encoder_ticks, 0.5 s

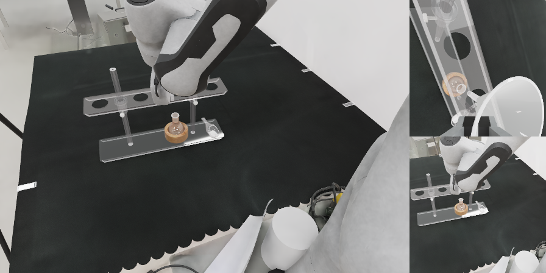R joints 36 3 -17 -135 -41 153 32, 529 171 263, 42 -19 -89, 82 -34 46, 2. Camera -79 302 657, 66 -26 -71, -34 -94 3
2457,2085,1858,509,1578,3785,2416,2

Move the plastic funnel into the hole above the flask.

2459,2125,1839,498,1514,3834,2478,0
